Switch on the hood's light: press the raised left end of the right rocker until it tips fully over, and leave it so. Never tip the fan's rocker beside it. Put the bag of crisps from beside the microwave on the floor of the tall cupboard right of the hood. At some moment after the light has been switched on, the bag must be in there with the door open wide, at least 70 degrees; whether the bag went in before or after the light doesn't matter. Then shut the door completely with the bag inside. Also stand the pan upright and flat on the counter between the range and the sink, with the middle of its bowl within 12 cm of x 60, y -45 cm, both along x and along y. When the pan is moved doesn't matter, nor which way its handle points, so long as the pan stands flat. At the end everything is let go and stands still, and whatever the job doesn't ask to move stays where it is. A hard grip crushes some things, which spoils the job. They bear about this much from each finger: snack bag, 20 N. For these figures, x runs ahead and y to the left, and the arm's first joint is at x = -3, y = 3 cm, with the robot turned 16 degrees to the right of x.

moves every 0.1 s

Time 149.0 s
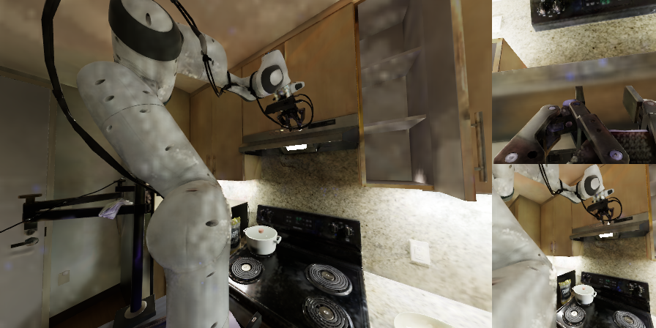C498 R566452426544573552429493570046e449442322

R444560511492487515500
R447562516493487513500
R452564522493488511500
R455565526493488510500e508497494
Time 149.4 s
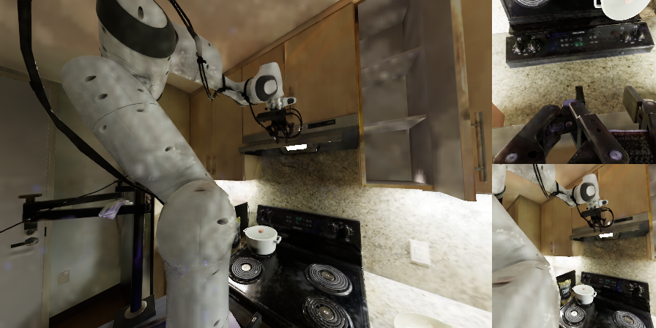C498 R550469430527582550422488562046e447443318

R458567530491489508500e512495500
R460568533490489508500
R463569535488491507500
R466569535486492506500
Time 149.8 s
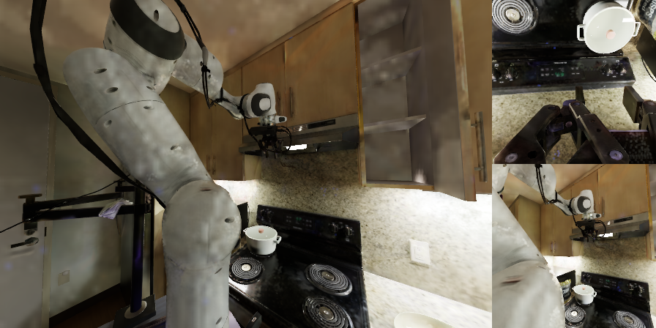C498 R537487438515589543417488554046e450442319

R468569536484494505500
R468568536483495504500
R470566539484496503500
R471563542485496503500
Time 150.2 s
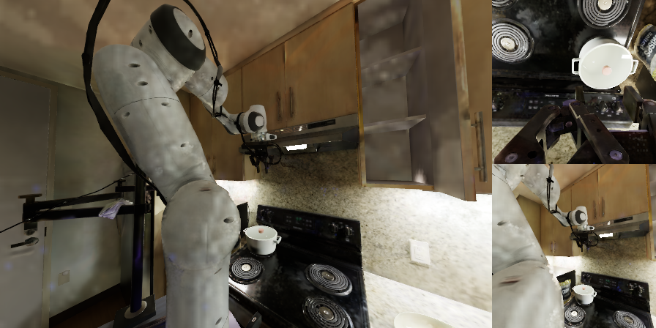C498 R525508445510596526414495551046e457440325

R472560546488497502500
R472558550490497502500
R474551551495498502500
R474545551499498503500
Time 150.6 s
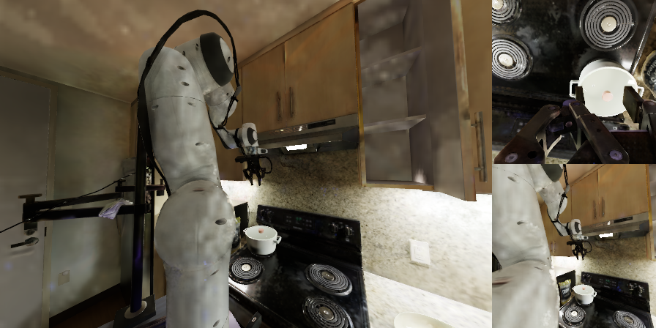C498 R516526454512599512413504548046e471439334

R474540551502498503500
R472539551504498503500
R467541555507498503500
R460544558508497504500
